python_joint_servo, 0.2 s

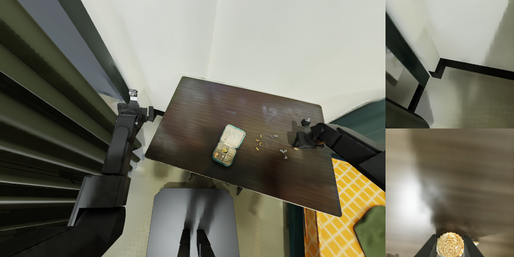R joints -22 50 43 -53 -66 0 58, 469 -514 19, 0 0 -100, -15 -99 0, 20. L joints 6 -9 0 86 -1 0 -36, 605 280 132, 83 11 -55, 2 -99 -17, 99. Torso joints 13. Base. Camera 215 27 643, 48 -1 -88, 1 -100 2
right.servo_j([-0.387, 0.872, 0.744, -0.920, -1.154, -0.006, 1.018])
right.gripper.move(0.020)
left.servo_j([0.098, -0.156, 0.007, 1.506, -0.013, -0.004, -0.626])
left.gripper.move(0.099)
torso.move(0.013)
base.move(0.000, 0.000, 0.000)

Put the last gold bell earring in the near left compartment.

right.servo_j([-0.370, 0.894, 0.734, -1.020, -1.178, -0.087, 1.061])
right.gripper.move(0.017)
base.move(0.000, 0.000, 0.001)
